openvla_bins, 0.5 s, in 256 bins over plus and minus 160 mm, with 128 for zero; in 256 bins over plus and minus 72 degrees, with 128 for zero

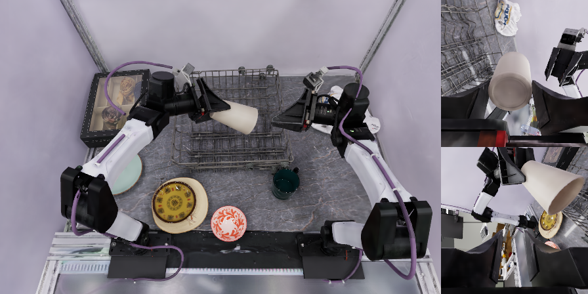R 154 -75 751, -97 -18 17, 14 17 98, 35. L -2 -113 833, 85 -22 47, 42 -23 -87, 69. Camera 950, -4 -50 -87

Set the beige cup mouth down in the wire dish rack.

127 130 127 128 127 127 105 114 120 152 145 92 166 81
